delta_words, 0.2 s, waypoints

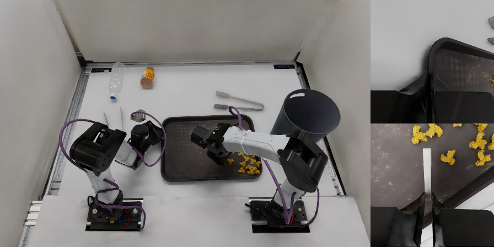R 113 883 369, 25 91 32, 72 4 -69, 8. L -123 924 523, 29 41 86, 79 -62 3, 7. Camera 945, -2 86 52, 100 2 0

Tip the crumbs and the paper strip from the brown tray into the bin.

R right 8 down 4 near 6 tipnear 3 tipright 2 close 8 L down 4 near 1 tipnear 1 close 7
